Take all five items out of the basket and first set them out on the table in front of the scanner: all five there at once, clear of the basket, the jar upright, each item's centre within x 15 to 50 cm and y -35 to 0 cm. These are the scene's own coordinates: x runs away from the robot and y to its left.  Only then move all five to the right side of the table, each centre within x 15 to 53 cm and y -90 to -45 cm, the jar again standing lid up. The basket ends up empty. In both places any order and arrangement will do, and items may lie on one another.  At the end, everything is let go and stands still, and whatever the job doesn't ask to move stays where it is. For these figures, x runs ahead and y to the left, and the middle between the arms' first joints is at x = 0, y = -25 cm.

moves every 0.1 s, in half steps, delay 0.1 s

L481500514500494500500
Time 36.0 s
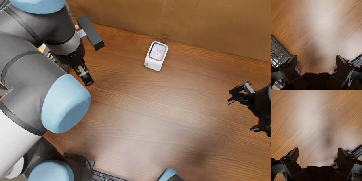C571 R573630275499600498554499416085 L454630310498600500555501417085

L460498528500488500500
L427498551500478500500
L408496565500474500500
L388496576500468500500
L383496580500468500500
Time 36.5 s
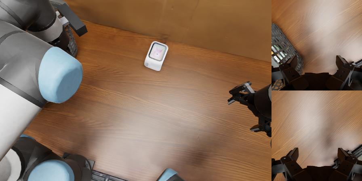C571 R573630275499600498554499416085 L438629322498600500568501427085

L381496581499466498500
L382496582499466498500
L381496581499466498500
L382498582500466500500
L383498580500466500500
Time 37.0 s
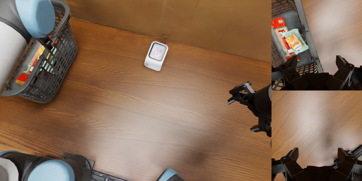C571 R573630275499600498554499416085 L410628341499600500585500448085

L385498579500466500500
L402498566500472500500
L418500556500476500500
L440500539499482498500
L451502532499486498500
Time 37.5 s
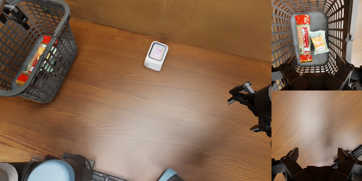C571 R573630275499600498554499416085 L389627356500600500595500467085

L473502516499492498500
L489504505
L499502498
hold
hold
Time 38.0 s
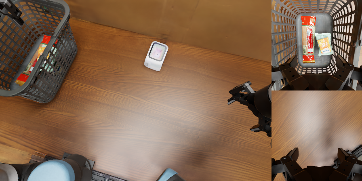C571 R573630275499600498554499416085 L386627358500600500596500471085

L499504498
L499504498
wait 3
L505524495498496501481
L510546491498490501481
L520584484501482502483
L526602480501476502500
L527608478501474502500
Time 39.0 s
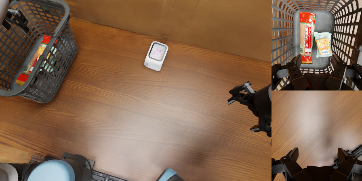C571 R573630275499600498554499416085 L389640355500600499598500481066

L526598480500476500500
L521580486502482499500
L518566489502486499500
L515546494500490500500
L513538494500492500500
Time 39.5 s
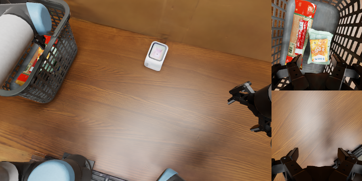C571 R573630275499600498554499416085 L393658351500600500600500496066

L508520498
L504508499
hold
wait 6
L502522501
L504542501500498500500
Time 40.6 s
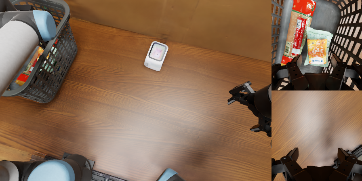C571 R573630275499600498554499416085 L394662351500600500600500497066

L504552501
L502546499
L500536500
L499530498
L500516500
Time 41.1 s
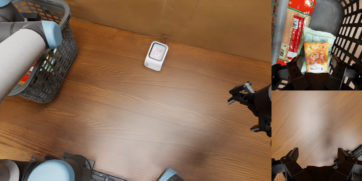C571 R573630275499600498554499416085 L394671351500600500600500498066

L499510498
hold
hold
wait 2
L500502500500498500460
L500500500500498500460
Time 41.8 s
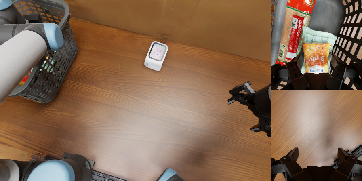C571 R573630275499600498554499416085 L394672351500600500600500498063

L500500500500500500460
L500500500500500500460
L500500500500500500460
L500500500500500500460
hold
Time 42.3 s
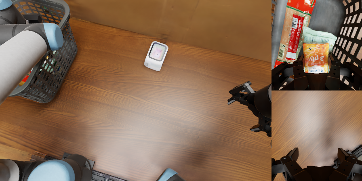C571 R573630275499600498554499416085 L394672351500600500600500499047

hold
L500474500
L500450500
L500406500
L501380502
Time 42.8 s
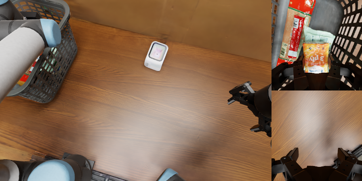C571 R573630275499600498554499416085 L394665351500600499600500499047

L501354502
L501348502
L521352486
L540360472502504499490
L577394448502506499490
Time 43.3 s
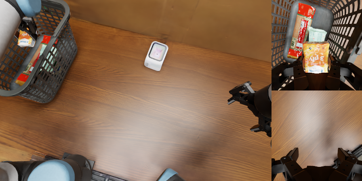C571 R573630275499600498554499416085 L398633349500600499600500498047

L598424434500510500490
L616466418501510502490
L618488416501510502490
L617516414502508499490
L616530416502508499490
